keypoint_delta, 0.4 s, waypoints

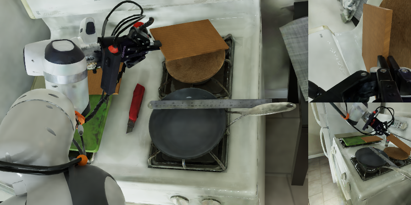R -210 740 613, 80 50 34, -46 87 -20, 7. Camera 901, -24 84 49, 96 28 0

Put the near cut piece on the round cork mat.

R493533491497507499503495502
